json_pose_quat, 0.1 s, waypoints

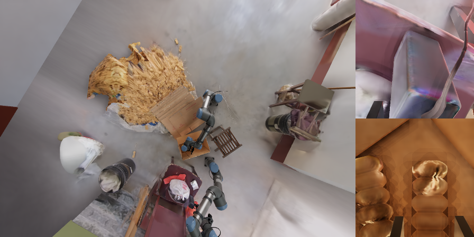R 304 248 46, -42 6 -90, 24 97 -5, 40. L 297 761 577, 30 4 -95, 2 100 5, 72. Camera 536 -86 1701, 0 -4 -100, -100 -8 0
{"right": {"position": [0.304, 0.248, 0.046], "rotation": [0.219, -0.125, -0.968, -0.003], "gripper": 0.040}, "left": {"position": [0.297, 0.761, 0.577], "rotation": [0.151, 0.013, 0.988, 0.021], "gripper": 0.072}}

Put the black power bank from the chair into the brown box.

{"right": {"position": [0.321, 0.249, 0.089], "gripper": 0.036}, "left": {"rotation": [0.150, 0.014, 0.988, 0.021]}}
